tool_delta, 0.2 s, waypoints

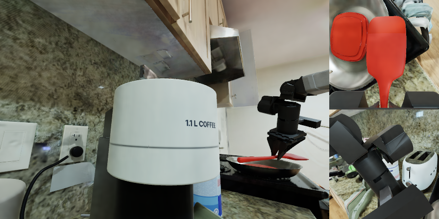R 423 70 525, 17 88 45, 32 38 -87, 15. Camera 243, 0 -19 98, 100 -2 0

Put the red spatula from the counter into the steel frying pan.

R518463481517490502485
